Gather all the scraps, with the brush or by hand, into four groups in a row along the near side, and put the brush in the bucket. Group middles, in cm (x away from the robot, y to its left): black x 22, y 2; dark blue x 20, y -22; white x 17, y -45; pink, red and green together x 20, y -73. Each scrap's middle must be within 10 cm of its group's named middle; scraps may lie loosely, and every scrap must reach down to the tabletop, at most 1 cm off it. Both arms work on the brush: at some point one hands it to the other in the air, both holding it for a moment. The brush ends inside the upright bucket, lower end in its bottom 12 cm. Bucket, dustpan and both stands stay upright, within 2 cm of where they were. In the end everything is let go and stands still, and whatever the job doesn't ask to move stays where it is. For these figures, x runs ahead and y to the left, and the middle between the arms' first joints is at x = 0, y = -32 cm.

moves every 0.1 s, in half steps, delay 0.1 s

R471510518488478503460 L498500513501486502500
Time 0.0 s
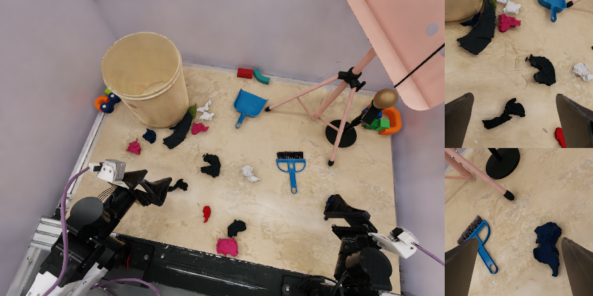C570 R588654263554528579565546439091 L451648286544532584587462468090

R443520537475454506460 L496498528501470502500
R428536544453436508469 L513512532494462509500
R424530544441426508500 L523516538489454509500
R436514541440426506500 L543524532479448515500
R442510535437428504500 L558518530473444517500
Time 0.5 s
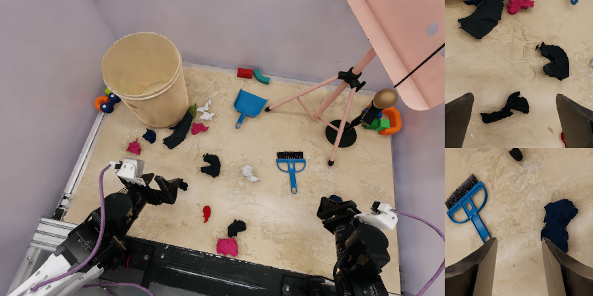C570 R580664268531554578578533446048 L456658286533547582593470480090

R449510529433432499500 L566510528466442521500
R454512524430434496500 L558520518459440525500
R454508521429436494500 L543518513460440527500
R447506521428436493500 L535510511465442524500
R445504533430442489500 L541506513467448523500
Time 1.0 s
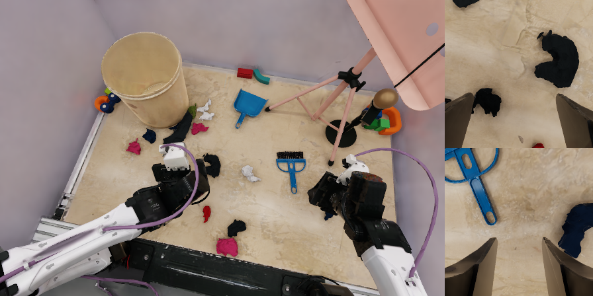C570 R573669276506586551594513467048 L473666291501573569599488512090

R446502542434448484500 L549506515468452520500
R451498554454458486500 L559500523477464512500
R456496562471468487500 L562498525484476505500
R476490533485482491500 L534494510490486504500
R492486514491490494500 L512488500495492503500
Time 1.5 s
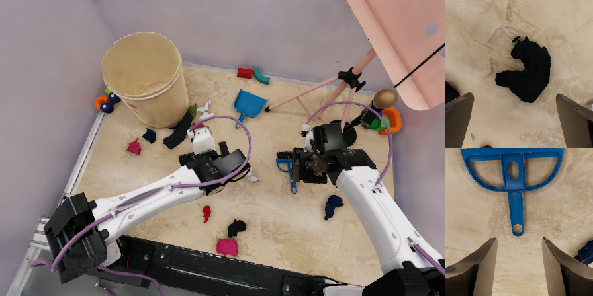C570 R561672289499597523600502494048 L488670298481582555594498535090

R504484495494496494500 L495488491498494504500
R507482496497498495500 L492486491
R505482501 L497486495
R503482505 L498486497
R503484505 L501486497
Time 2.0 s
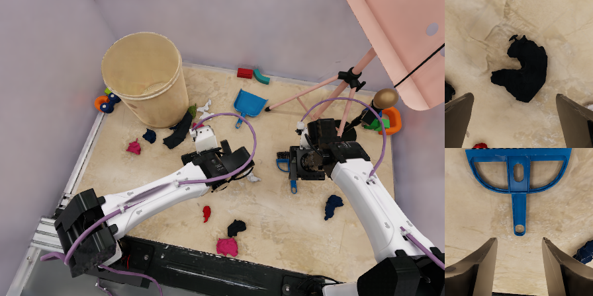C570 R561672289501598520600500496048 L488670298479583552593500537090

R502490503 L500488500
L498494501
L498496501
L499498503
L499498503
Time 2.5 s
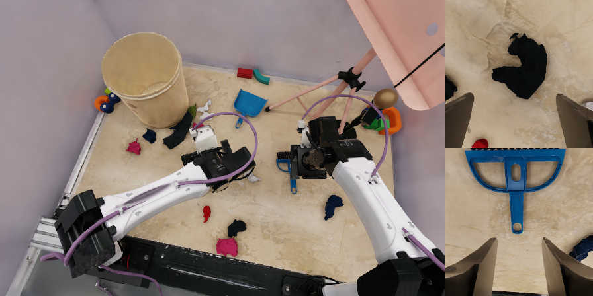C570 R561670290502598520600499497048 L488668298479583552593500538090

hold
hold
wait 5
R498526520507498500500 L511522522504502495500
R497552537514498501500 L521546541505502490500
R496578528510498501500 L512570539503502493500
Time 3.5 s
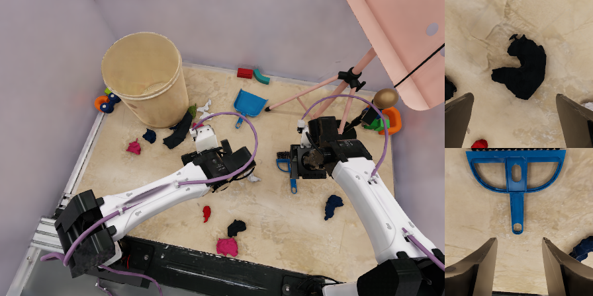C570 R561670291502598522600499497048 L490668299480582553593498538090

R499602505500498500500 L494596525498500504500
R501590486493498500500 L479588508494500509500
R500568481491498501500 L478568499494502509500
R502540487 L483540499494502506500
R499526491 L487526501
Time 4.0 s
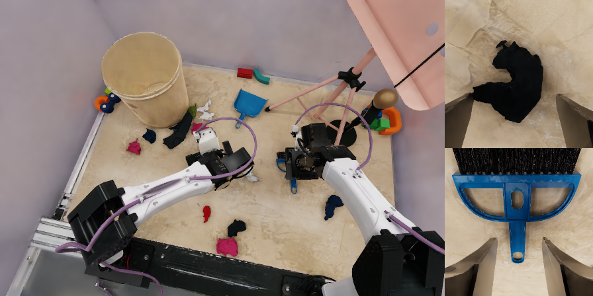C570 R561682292502598521600499498048 L490679301480582554593498538090

R500524488 L487522501496502505500
R501524486 L486522499496502505500
R500524484 L486522499496500505500
R501524483 L486520499494500506500
R500520484 L490514499
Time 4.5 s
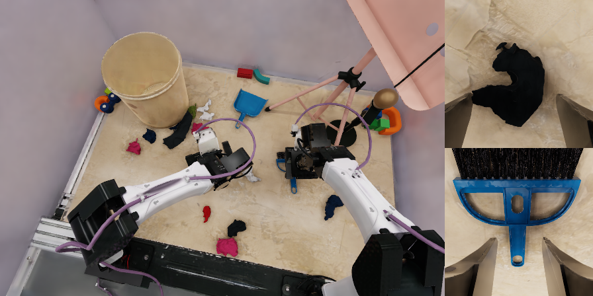C570 R561683292502598522600499498048 L489681302480582554593498538090

R501512490 L496508498
R501504497 L500502496
L502500496
L502500496
L502500496
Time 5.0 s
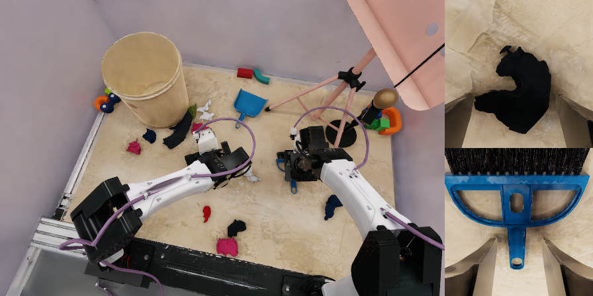C570 R561685291502598520600498498048 L488683302478582553593501538090

L502500496
L502500496
L502500496
L502500496
hold
R500498500500500500460
R500498500500500500460
R500498500500500500464
R500498500500500500483
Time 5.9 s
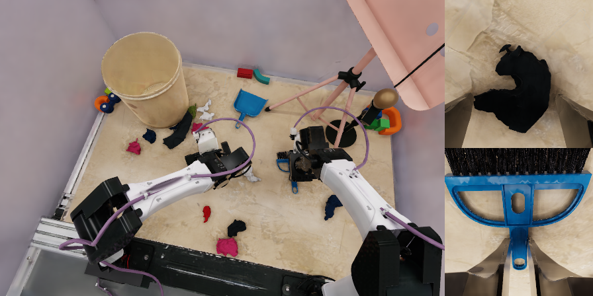C570 R561686291502598520600498498018 L488683302479583552593500538090

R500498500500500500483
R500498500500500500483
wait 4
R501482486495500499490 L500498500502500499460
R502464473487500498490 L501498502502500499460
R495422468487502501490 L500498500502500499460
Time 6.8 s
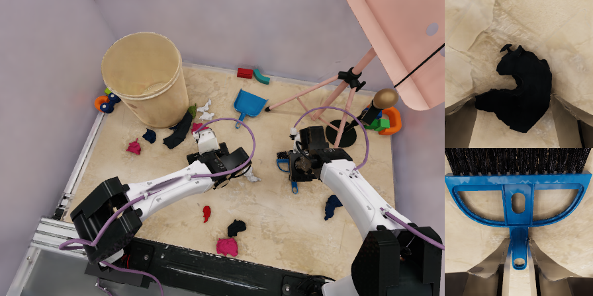C570 R561685290502598520600498498018 L488683302478583552593501538071

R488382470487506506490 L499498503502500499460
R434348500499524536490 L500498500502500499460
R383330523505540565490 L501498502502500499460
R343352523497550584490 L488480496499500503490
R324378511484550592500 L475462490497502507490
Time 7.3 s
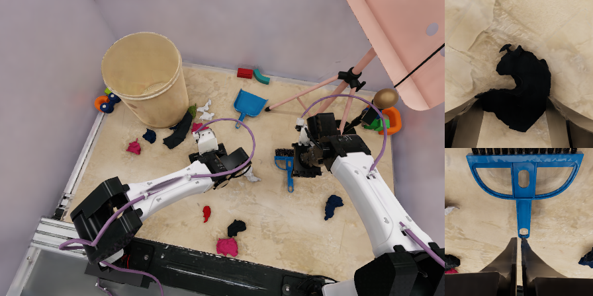C570 R551664292484597519597519486000 L488683301478583552593501538064

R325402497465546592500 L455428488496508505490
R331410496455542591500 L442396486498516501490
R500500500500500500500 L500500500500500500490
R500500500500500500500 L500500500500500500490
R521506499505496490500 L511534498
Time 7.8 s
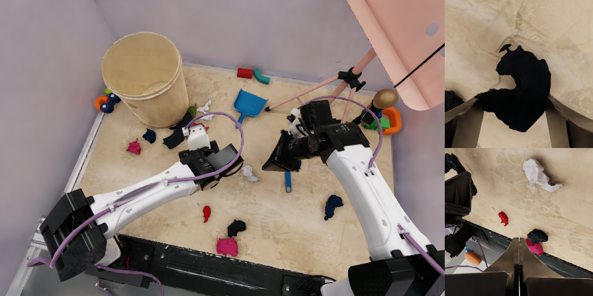C570 R531655292456589513583546468000 L483674300479583552593501536064

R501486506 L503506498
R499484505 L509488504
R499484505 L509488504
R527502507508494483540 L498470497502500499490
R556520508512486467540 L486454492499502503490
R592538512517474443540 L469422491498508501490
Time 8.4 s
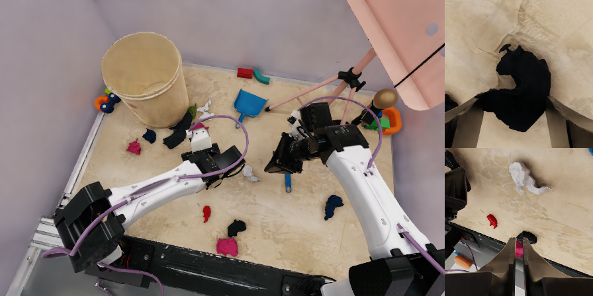C570 R533657292460591513586542471023 L482678299476583550593505536064

R616550513520468425510 L458394493502514499490
R617552515521466424506 L429402494505526492490
R610554515522466428500 L400426493506534491490
R586544503517474447500 L372474482502534496490
R567526499513482464500 L379500483502536496490
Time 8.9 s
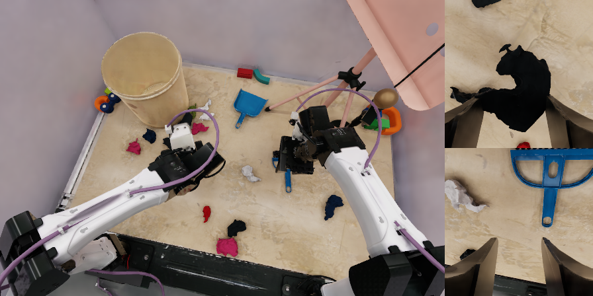C570 R549666292490598516599511490047 L469663296484583554596500528064

R544502506514490480500 L404512488504534495490
R528488511513496487500 L418516492504532495490
R520486514514498492500 L434520503509528492490
R515488509510500494500 L442526509511524491490
R512490509509500495500 L453542512512518493490
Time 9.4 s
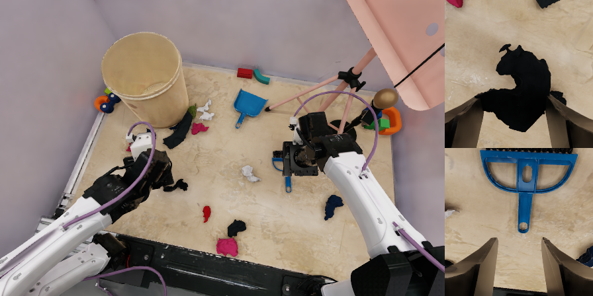C570 R555669291498598519600502497047 L445666291492583556599498517064

R511490507509502495500 L463550516512512493490
R510490505507502496500 L478552514509508495490
R508494505 L484548512507506496490
R504496502 L496532512505506497490
L500524512503504498490
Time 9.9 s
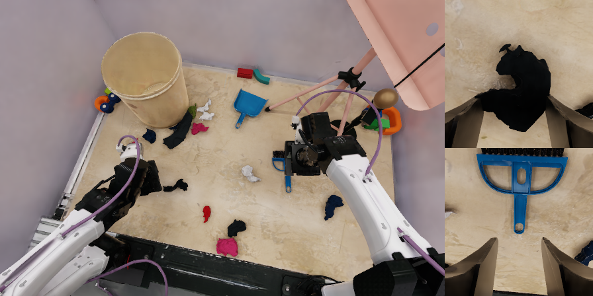C570 R556668292501597522600500497047 L435679287493583555599498516064

L504510514505504497490
L507506515504504495490
L507502515504504495490
L507498515502504496490
L508498514
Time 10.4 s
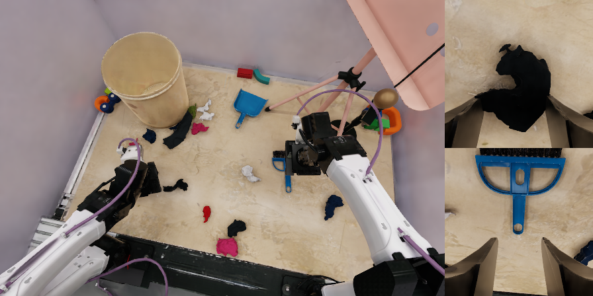C570 R556668292501597522600500497047 L434681287493583555599498515064

L507498515
L506498513
L505496511
L505494509
L503496505
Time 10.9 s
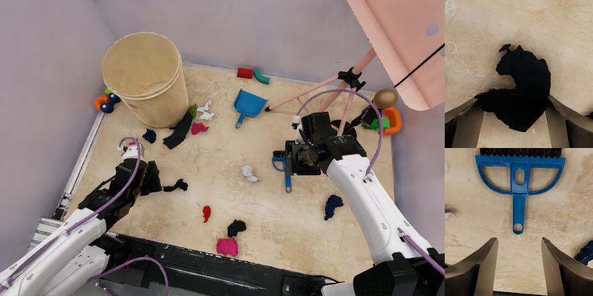C570 R556668292501597522600500497047 L435681288495583556599497514064

L502496503
L502496503
L501496502
L502496503
L502496503
L502496503
L502496503
L502496503
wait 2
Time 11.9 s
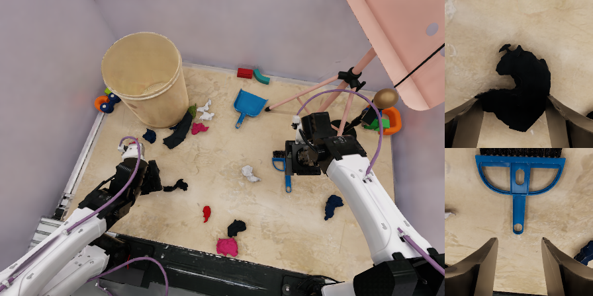C570 R556668292501597522600500497047 L435681289495583556599496513064

hold
hold
R499522510504502500500 L498500497500498500528
R501540521507504500500 L498498497500498500528
R500570516504504500500 L495488491495500503526
R500592512501506497500 L490478487491500505500
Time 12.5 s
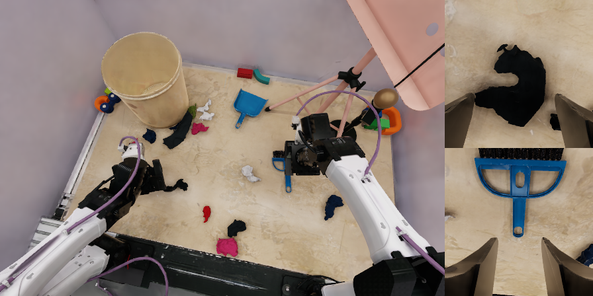C570 R556670293501597524600500497047 L435680289495583556599496513089

R499592503496504498500 L494442509500514507500
R502580499496504498500 L499414529508526509500
R504554500499504498500 L510394578534552510500
R504538500499504498500 L522386616554572512500
R504526502 L520420617557576509500
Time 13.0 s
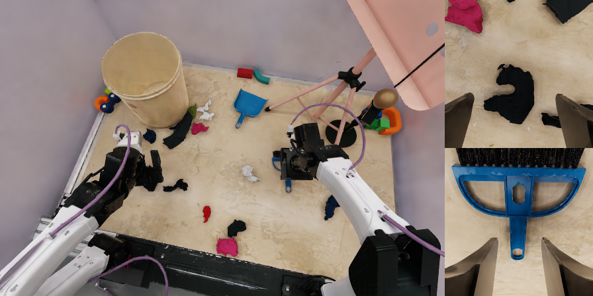C570 R556683291501598520600500496047 L436665299502576565600498498090

R503522501 L523438615559574508500
R502520499 L524456605557570505500
R502518499 L524474593553568503500
R503518498 L516498579543560502500
R503516498 L511514571536552501500
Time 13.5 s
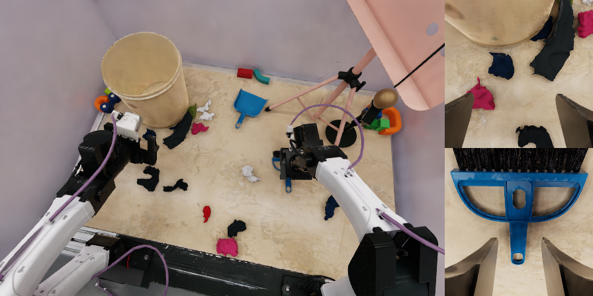C570 R556684292501598520600500495047 L436658316523557579595505468090

R503510498 L505530553521538499500
L497540537511526498500
L502526518506518499500
L507508507508514498500
L511492503511512498500
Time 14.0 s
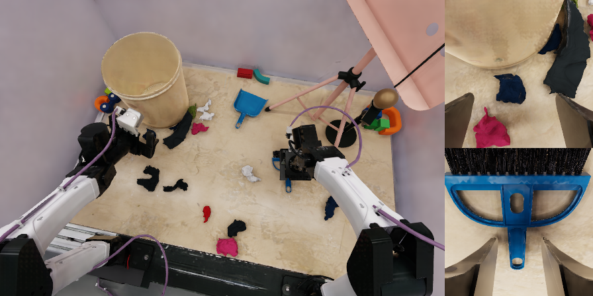C570 R557686292502598520600499494047 L433666325534553578590507456090

L510490501509510499500
L508494498506508499500
L507498496504508500500
L506498494504506500500
L503502493
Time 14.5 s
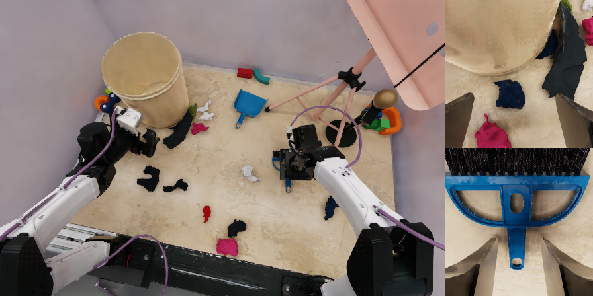C570 R557686292502598520600499494047 L434665326537550578588508453090

L500504493
L500504493
hold
hold
hold
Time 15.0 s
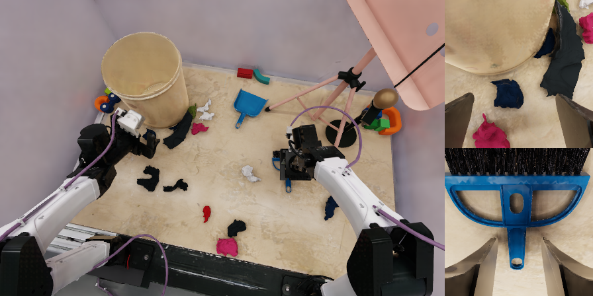C570 R557686292502598520600499494047 L435666325539549578587508452090

hold
hold
hold
hold
R500498500500500500460 L495504519507496500479
R500498500500500500460 L491508538514494501479
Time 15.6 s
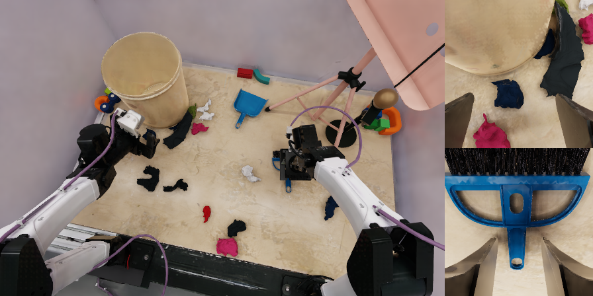C570 R557686291502598520600499494041 L435665325539549578587508452087

R500498500500500500465 L488538542513492502485
R500498500500500500483 L487570536504492502500
R500498500500500500483 L486578520497492502500
R500498500500500500483 L487566510497494502500
L487544506498494501500
